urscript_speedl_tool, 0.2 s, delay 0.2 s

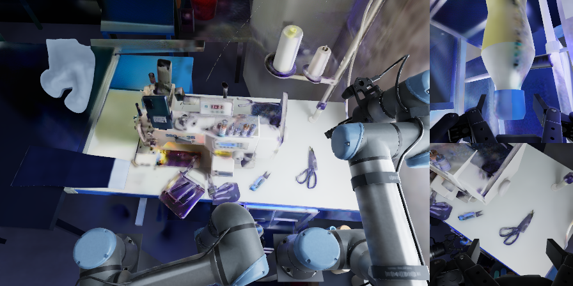R 389 681 452, -17 94 29, 86 0 50, 87. L 203 1226 266, 58 48 66, -74 -3 67, 64. Camera 1065, 1 86 51, 100 -1 0

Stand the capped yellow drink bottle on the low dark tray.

speedl(in_tool([0.000, 0.000, 0.000, 0.00, 0.00, 0.00]), a=5) # right
rq_move(0) # right
speedl(in_tool([0.037, 0.007, -0.149, 0.00, 0.00, 0.00]), a=5) # left
rq_move(67) # left
